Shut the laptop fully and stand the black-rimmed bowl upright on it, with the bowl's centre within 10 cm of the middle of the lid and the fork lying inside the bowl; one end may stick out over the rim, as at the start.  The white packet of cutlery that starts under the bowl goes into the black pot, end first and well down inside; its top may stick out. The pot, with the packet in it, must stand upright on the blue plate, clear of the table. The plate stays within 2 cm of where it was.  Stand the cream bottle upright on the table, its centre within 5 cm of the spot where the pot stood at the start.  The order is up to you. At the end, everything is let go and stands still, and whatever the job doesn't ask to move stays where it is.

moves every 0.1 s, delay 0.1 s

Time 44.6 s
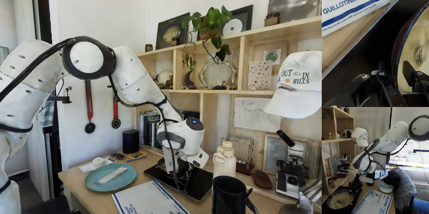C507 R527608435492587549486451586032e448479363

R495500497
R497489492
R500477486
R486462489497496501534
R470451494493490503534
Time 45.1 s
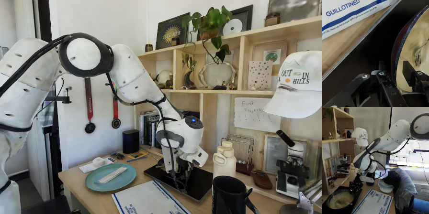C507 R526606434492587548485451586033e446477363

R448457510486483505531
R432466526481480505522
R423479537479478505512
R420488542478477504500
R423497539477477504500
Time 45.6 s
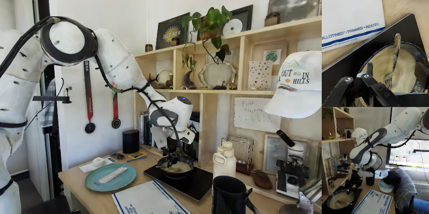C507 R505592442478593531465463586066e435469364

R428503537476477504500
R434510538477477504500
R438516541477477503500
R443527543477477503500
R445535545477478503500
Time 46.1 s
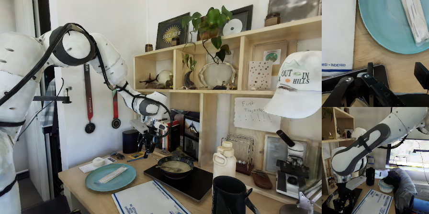C507 R472591456469595497439482577065e428470375

R452538543478480503500
R459538541480481502500
R470534536483485501500
R478529532485488500500
R488522525488492500500
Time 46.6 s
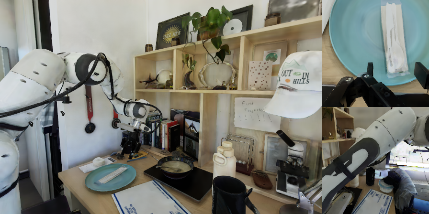C507 R448602469470590468420494559065e428482392

R496517520490494499500
R504512514493497498500
R509508509495500498500
R511506506496501497500
R512505503496501497500
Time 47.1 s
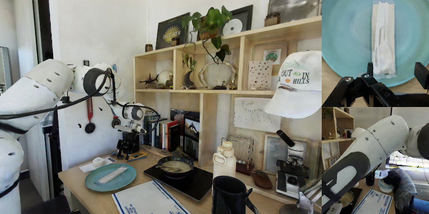C507 R442605474471587460415496553065e428491400

R511505502496501497500
R510505502496501497500
R508506503497502498500
R506504504
R503502504
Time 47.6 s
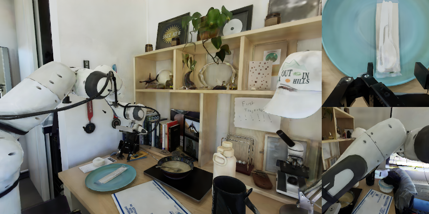C507 R445607474472586457416500554065e428494401

R501499503
R500497502
R499497500
R499498499
R499499498
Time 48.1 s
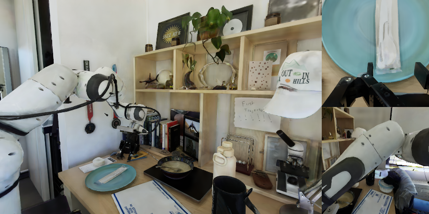C507 R445607475472586457416500554065e429496402

R500499497
R500499497
R500499497
R500499497
R500499497
R498508493
R496517489
R495524487
R495528488
R495528488
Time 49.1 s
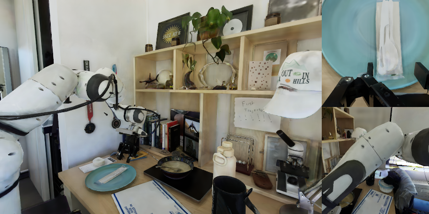C507 R444611472472585455416500554065e429496402

R495528489503501498500
R496524491503501498500
R497520492502501498500
R500512495
R502506499
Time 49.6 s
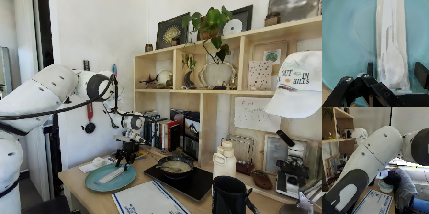C507 R441620468472585455416500554065e429496402

R504503501503501498500
R504502502503501498500
R504501502503501498500
R504501501
R503500501
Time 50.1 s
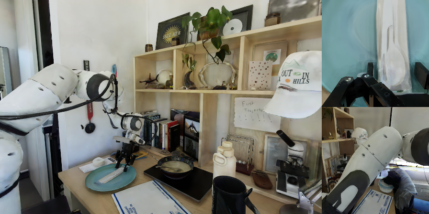C507 R441621468472586456416500554065e429495402

R502499500
hold
hold
hold
hold
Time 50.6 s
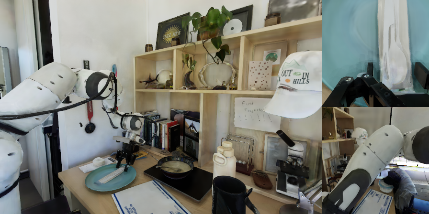C507 R442620468473587458416501555065e429494401

hold
hold
R500501501500500501460
R500501501500500501460
R500501501500500501460
R500501501500500501460
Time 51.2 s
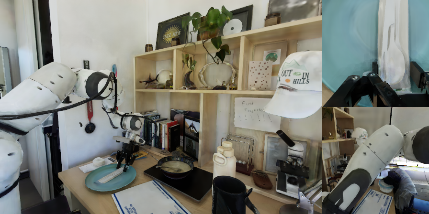C507 R442620468473587458416501555050e429494401

R499501501500500501460
R499501501500500501460
R499501501500500501460
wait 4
R500487501
R501474500
R511456491501503496490
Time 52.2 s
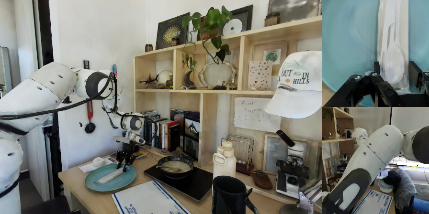C507 R442620468473587458417500555048e429493400

R520440482502505493490
R535432465503509486490
R546429449504513481490
R553432438505516476490
R556436434506517473490
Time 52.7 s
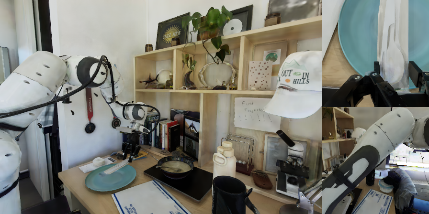C507 R454602463479591464422507563048e426481391

R555439433506517472490
R553441434507517471490
R552442436507517471490
R552443437508517470490
R552443438508518470490
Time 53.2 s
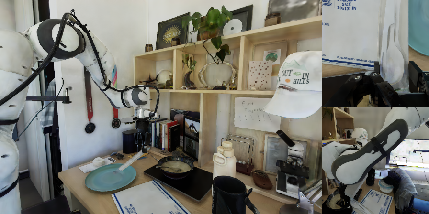C507 R479581443503596473444524579048e417464371

R552443439509518471490
R551443441509518471490
R552443442509517471490
R552444444509517471490
R552444445509516472490
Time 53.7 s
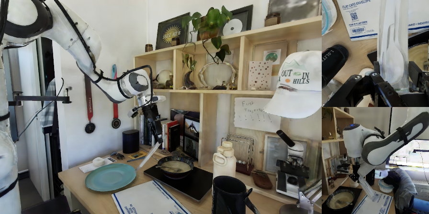C507 R502560423531592478474530592048e408456353

R552445446509516473490
R553446446508516473490
R556450445508516473490
R558455445508516473490
R561464444508516473490
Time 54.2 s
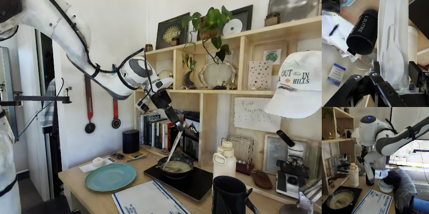C507 R525540402556580476505525597048e402454343

R564470444508515473490
R562479448508514475490
R561486452507513476490
R555494463506511480490
R550499471505509483490
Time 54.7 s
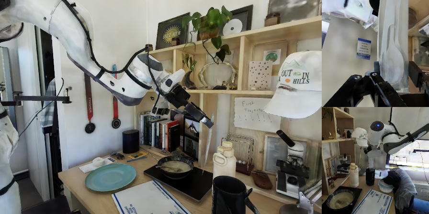C507 R547530379573561469531510594048e404455342

R540500483504506487490
R533500490503503490490
R522498497502501493490
R515497502501499495490
R510496504501498497490
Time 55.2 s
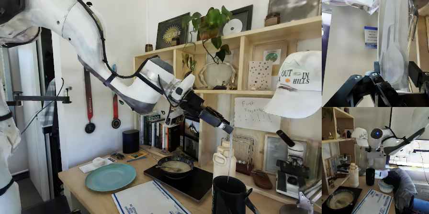C507 R559531371577553464541502591048e411456345

R507496505501498497490
R506496505501498498490
R506497504500498498490
R505498503
R504500502
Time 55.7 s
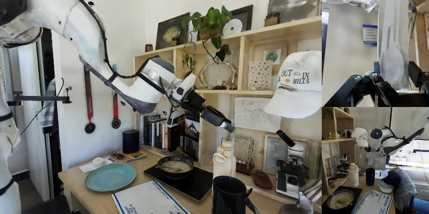C507 R560530372578552465540501591048e411456345

R502500501
hold
hold
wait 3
R499510500
R499521500
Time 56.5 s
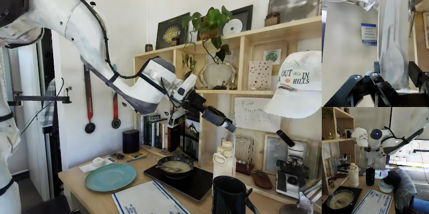C507 R561530372579551466540501592048e413456346

R499532500
R499540499
R499547498501500503490
R500549498502500504490
R501554497503500505490
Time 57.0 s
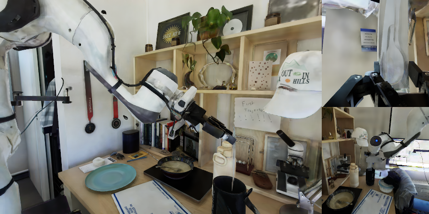C507 R562542372578552466539501592048e417458348

R502557497503500506490
R503559497503500507490
R505559497503500507490
R507551498503500506490
R508544499503500505490
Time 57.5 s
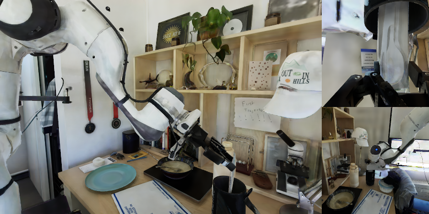C507 R562563371574560468539501592048e426461352

R507534501502500503490
R506526501
R505520502
R503516502
R503510502
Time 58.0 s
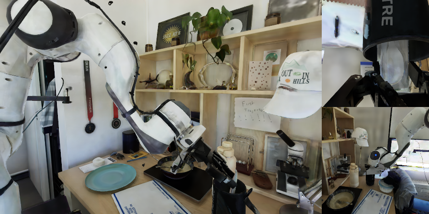C507 R563576370571563469539501592048e434465354

R502505501
R502501501
R502498501
R501498501
R501498501
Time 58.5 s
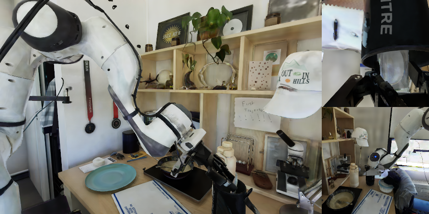C507 R563578371571563469539501592048e435466355

hold
hold
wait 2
R500500500500500500518
R500500500500500500518
R500500500500500500518
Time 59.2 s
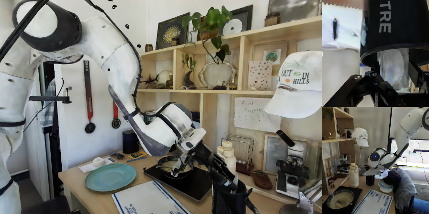C507 R564578371571563469539501592051e435466355

R499500500500500500512
hold
hold
hold
hold
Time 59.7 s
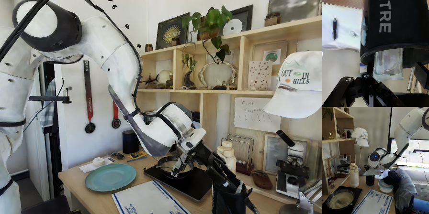C507 R564578371571563469539500592066e435466355

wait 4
R493490503
R486481506
R478472517503496509470
R471468524504492517470
R473471521504491517473
R477480520505488520483
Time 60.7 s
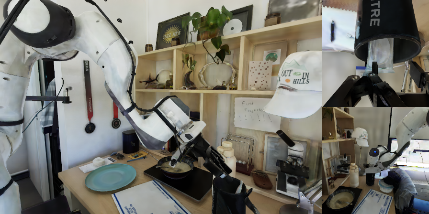C507 R561572376567569474536500593048e432464354

R481492516505488522493
R485500513504489520500
R488503513504488520500
R490504515505488519500
R493503513504490517500
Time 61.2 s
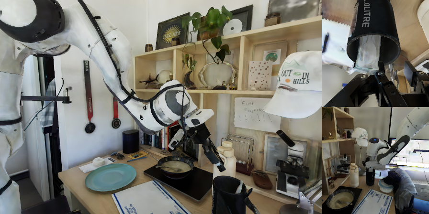C507 R556569382552584487524501597036e428462351

R495503510503492514500
R496504507501494510500
R496505505500496507500
R496506503499498506500
R496506502499499505500
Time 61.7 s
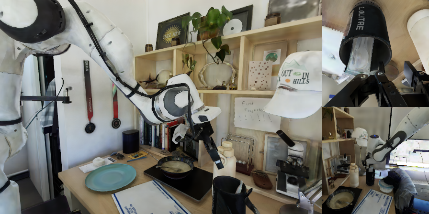C507 R555568385544590494516499599036e428462351

R497505501499499505500
R497504501500499505500
R498503501500500504500
R499502501
hold
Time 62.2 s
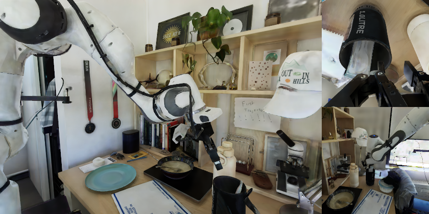C507 R555570385540591494515500599036e429462351

hold
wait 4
R504510499
R509520499
R514531499
R519537499
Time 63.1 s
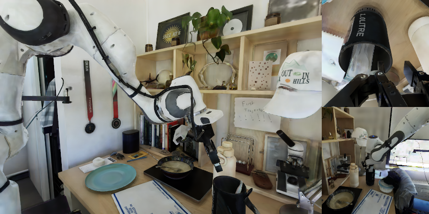C507 R555572385538592493515501599036e431464351

R523539499
R524538499500499497500
R522530499500499496500
R519523499500500496500
R514512500500500496500
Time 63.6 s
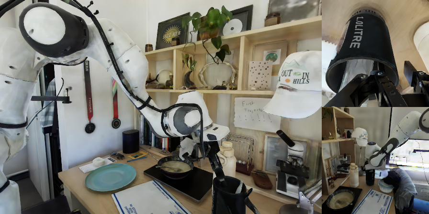C507 R559586385537593494515501599036e440469353

R511504500500500496500
R508500501500500496500
R506498500500500496500
R505498500500500496500
R504499500499500497500
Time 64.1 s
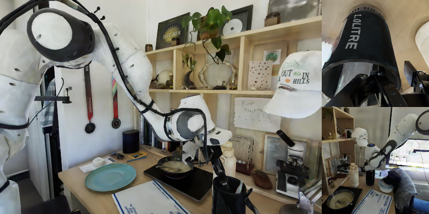C507 R562588385537593494515501599036e443471354

R503500500
hold
hold
hold
hold
